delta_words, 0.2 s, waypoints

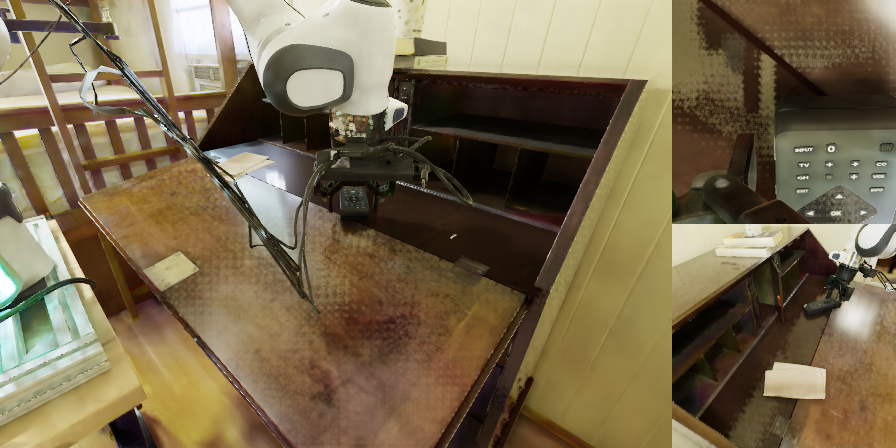R 33 275 571, 0 95 31, -100 0 1, 80. Camera 286, 0 48 88, 100 0 0

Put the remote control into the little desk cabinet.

R right 2 down 1 away 1 tipaway 0
